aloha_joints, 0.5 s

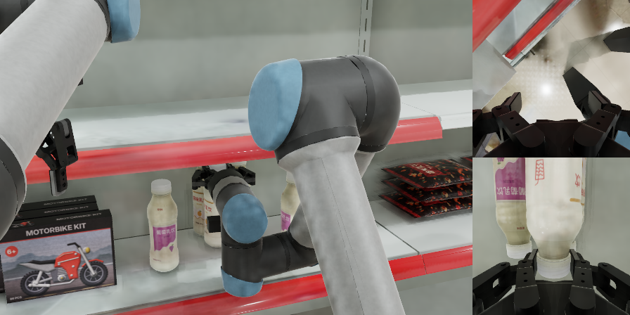R joints -173 -54 115 -240 -105 180, 666 -110 179, 99 -14 -2, 14 99 0, 37. L joints -203 -116 101 -74 -90 18, 322 270 315, -1 -1 -100, -65 -76 1, 85. Camera -487 257 610, 89 -32 -32, -34 -94 0
[-3.545, -2.019, 1.757, -1.300, -1.577, 0.315, 1.00, -3.026, -0.950, 2.012, -4.185, -1.824, 3.143, 0.44]

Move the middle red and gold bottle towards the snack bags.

[-3.545, -2.019, 1.757, -1.300, -1.577, 0.315, 1.00, -3.026, -0.977, 2.008, -4.156, -1.824, 3.142, 0.01]
